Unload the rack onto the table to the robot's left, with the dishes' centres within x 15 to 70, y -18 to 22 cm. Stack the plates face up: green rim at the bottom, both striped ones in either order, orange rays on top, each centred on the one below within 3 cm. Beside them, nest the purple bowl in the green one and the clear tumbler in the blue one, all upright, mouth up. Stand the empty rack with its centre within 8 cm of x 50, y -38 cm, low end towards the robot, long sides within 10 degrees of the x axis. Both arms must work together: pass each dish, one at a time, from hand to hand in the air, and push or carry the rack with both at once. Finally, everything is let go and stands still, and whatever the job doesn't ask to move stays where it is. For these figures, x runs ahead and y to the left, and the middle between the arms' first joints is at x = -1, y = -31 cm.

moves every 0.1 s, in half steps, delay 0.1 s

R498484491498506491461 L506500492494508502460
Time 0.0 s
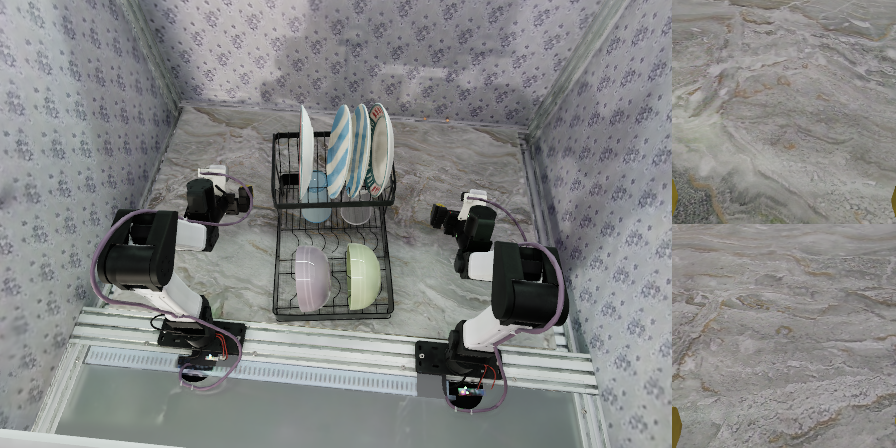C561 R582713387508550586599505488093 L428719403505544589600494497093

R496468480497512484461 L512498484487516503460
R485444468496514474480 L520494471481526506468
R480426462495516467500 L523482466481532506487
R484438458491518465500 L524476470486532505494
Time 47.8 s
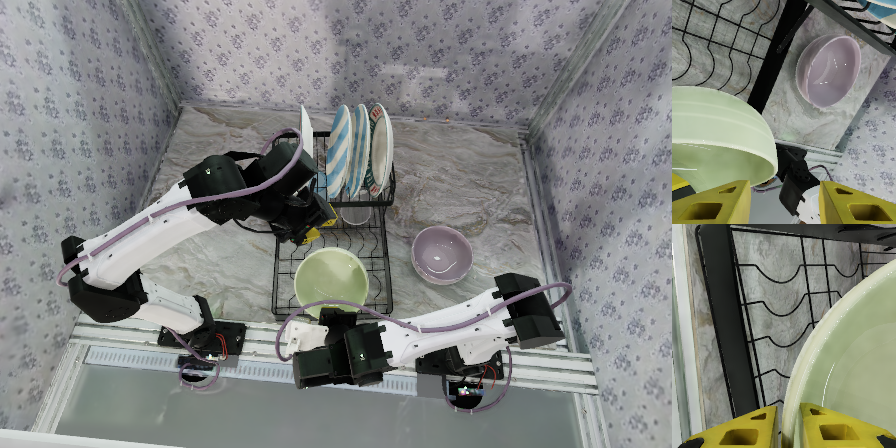C561 R490698303476572565512435575007 L497657336553582520571444543027

R449488484472484487494 L450500531510504496500
R430480485468482488494 L438500545512500495500
R443486484472484493494 L456500531509502495500
R446488487471480491494 L460498533512502492500
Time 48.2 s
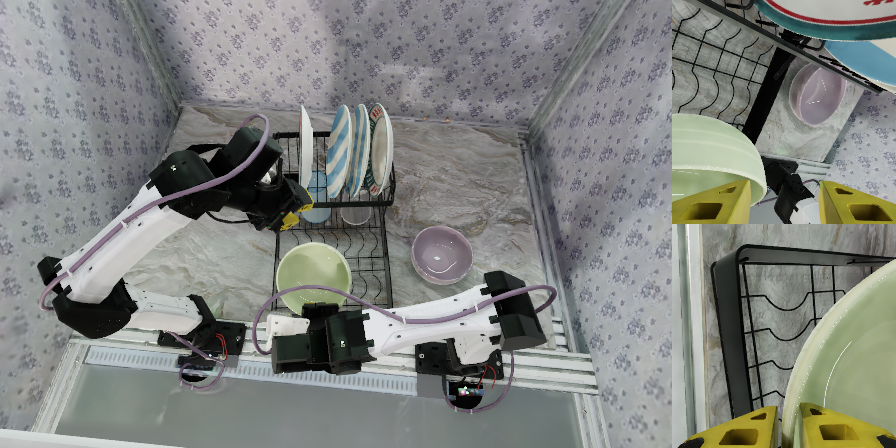C561 R481694303477578558505441581007 L486655343555579527566439543027

R443486490468478491494 L461502540515502492500
R425478497464476492494 L453502555516498491500
R438482491469480498494 L470496545516502491500
R438486494467478500494 L476494548520502490500
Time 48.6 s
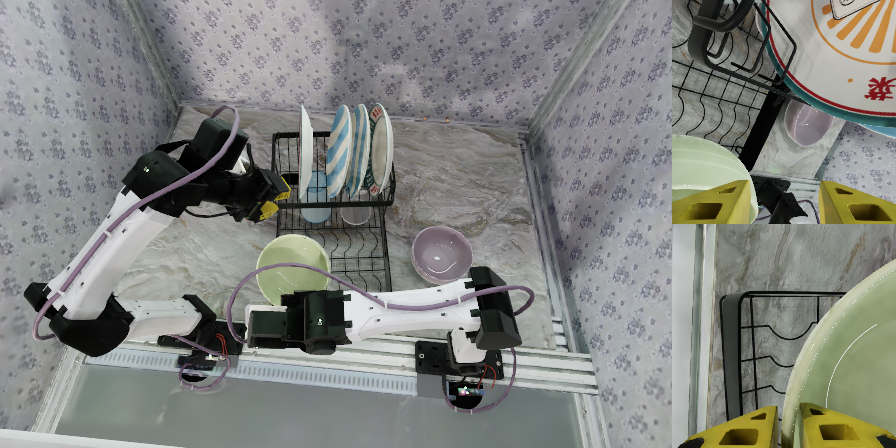C561 R473690305478584549497449586007 L476654350555576534561435545027

R436492498463476501494 L473498554523500490500
R417488509460476503494 L459498568526496487500
R430490503466480506494 L474494555523500490500
R429498499464478511494 L477494555526502490500
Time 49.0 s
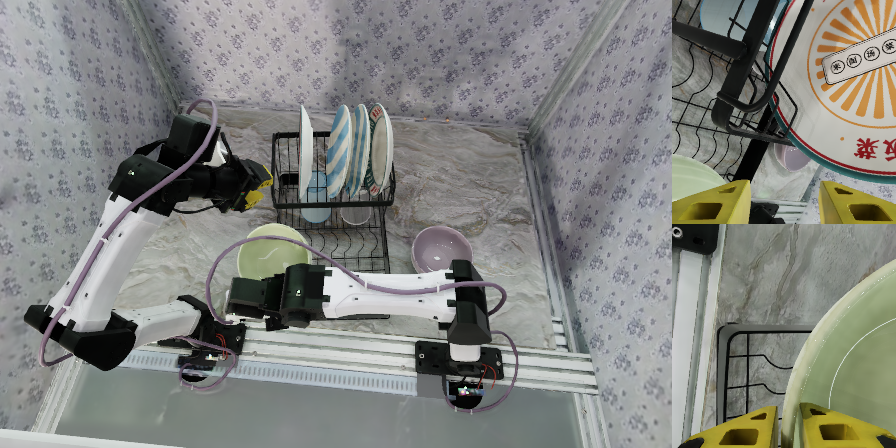C561 R463688311477590537490460591007 L466655359555571545554429545027

R426504499460478512494 L474498561529500493500
R410508508455476516494 L458504573530494492500
R422504505462482518494 L472498559527498495500
R426512501463482519494 L472496559529500496500
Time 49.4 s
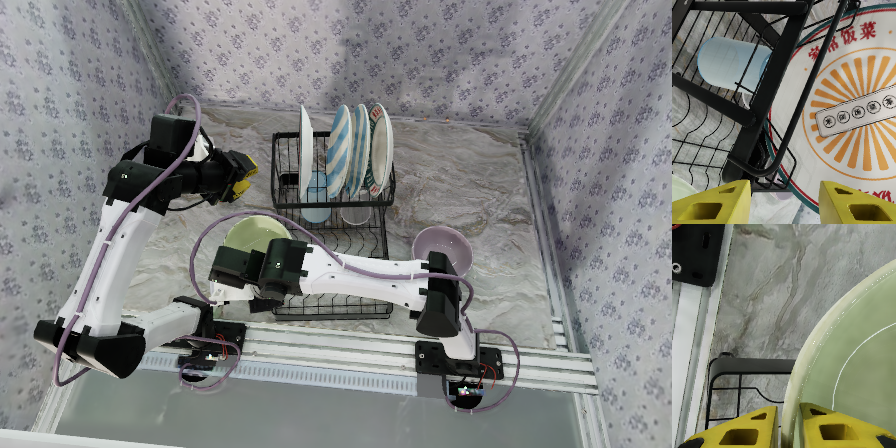C561 R455690317476594525485471594007 L459657367553565554549424543027

R425516497460482522494 L468498563533500498500
R409520503457482527494 L452506572533494498500
R421514498462484526494 L467502559528498499500
R425522500463486528494 L468500558531500502500
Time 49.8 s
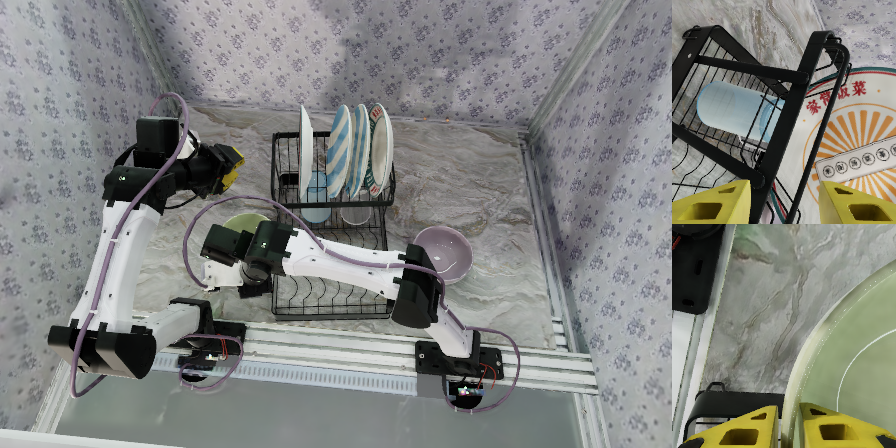C561 R449696322475596514483481597007 L451659375550560563546421540027

R421524495464486532494 L462502560532498503500
R408530499462484536494 L445514568532494503500
R412516498468486536494 L460506554528498504500
R420512491474488537494 L461506553529498506500
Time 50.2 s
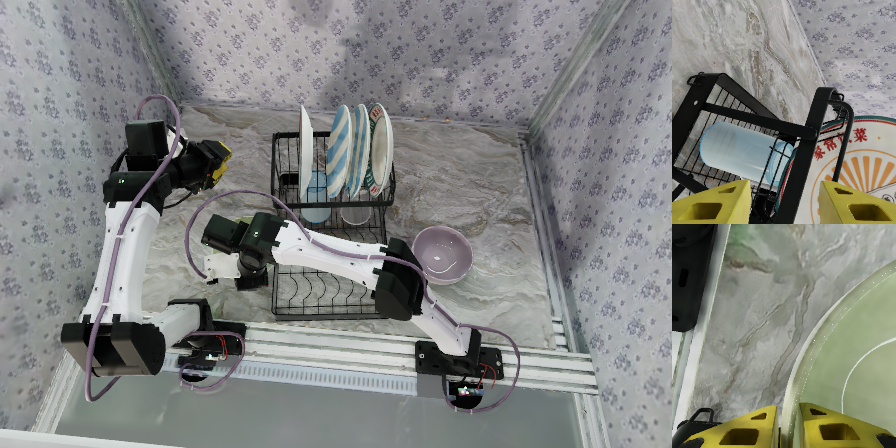C561 R445704325475597505482490598007 L444662381546555570544418536027

R430500485478488536494 L463510554531500507500
R433496479479488537494 L454520554528496507500
R440506478478488533494 L459516550526498509500
R449510479479490527494 L475506544522500507500
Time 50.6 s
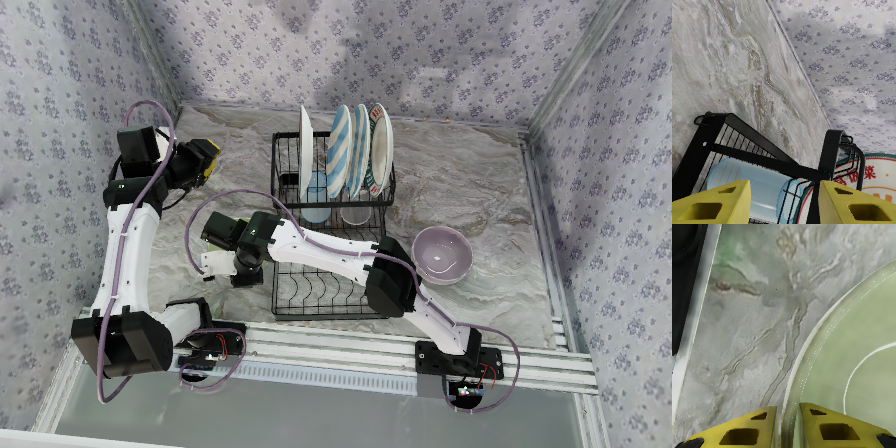C561 R442707327471596502481492598007 L436665386541550576544416532027

R453500480480490526494 L479506540522502507500
R453494480481490527494 L482510534518502505500
R454490479481490527494 L481514530517502507500
R456490478482490524494 L484512527514502506500
